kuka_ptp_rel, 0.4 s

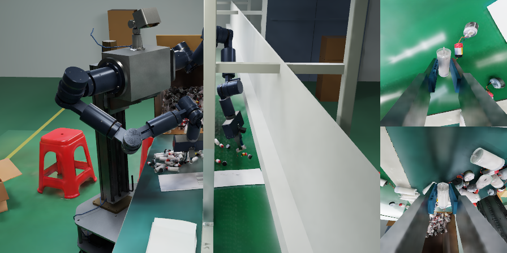R joints 146 -109 32 61 70 -94 -67, 278 13 55, -38 37 -84, -70 -71 0, 19. L joints -43 110 -125 98 -125 -40 88, 428 257 64, 29 18 -94, 18 -97 -14, 19. Camera 1254 -1414 842, -53 78 -34, 83 56 0

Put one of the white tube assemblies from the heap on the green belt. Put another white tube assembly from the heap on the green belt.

R: PTP_REL {A1 1.90, A2 1.01, A3 2.74, A4 9.49, A5 2.06, A6 -5.78, A7 8.13}
R: GRIP(10.6)
L: GRIP(5.4)
